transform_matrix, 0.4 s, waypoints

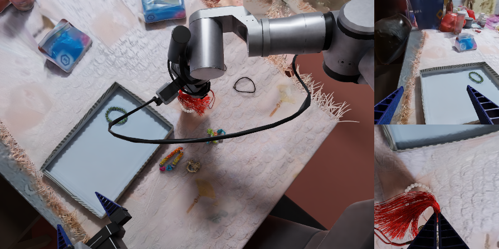R 477 -192 71, 15 13 -98, 98 -15 13, 5. L 434 212 196, 95 -16 -29, -15 -99 5, 103. Camera 284 27 861, 14 -17 -97, -76 -65 0
right matrix: 0.129 0.981 0.147 0.477 0.981 -0.148 0.125 -0.192 0.145 0.128 -0.981 0.071; gripper: 0.005
left matrix: 0.290 -0.148 0.945 0.434 0.005 -0.988 -0.156 0.212 0.957 0.050 -0.286 0.196; gripper: 0.103

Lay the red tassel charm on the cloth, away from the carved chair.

right matrix: 0.230 0.961 0.156 0.377 0.963 -0.248 0.105 -0.058 0.139 0.126 -0.982 0.071; gripper: 0.000
